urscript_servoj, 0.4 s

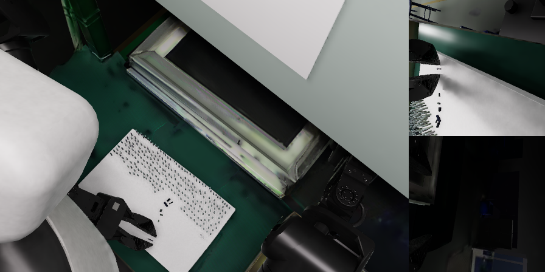R joints -2 -10 -1 -120 -8 41 8, 596 -226 277, 96 15 -25, 17 -99 3, 92. L joints -60 36 -132 -124 -121 -12 -42, 134 -36 25, 21 -60 -77, 94 33 0, 14. Camera 135 -197 975, 26 23 -94, 67 -74 0
servoj([-0.0374, -0.1662, -0.0120, -2.1011, -0.1332, 0.7120, 0.1344]) # right
rq_move(0) # right
servoj([-1.0510, 0.6354, -2.3070, -2.1560, -2.1061, -0.2123, -0.7327]) # left
rq_move(217) # left

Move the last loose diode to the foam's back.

servoj([-1.0459, 0.6351, -2.3117, -2.1503, -2.1180, -0.2047, -0.7307]) # left
rq_move(255) # left
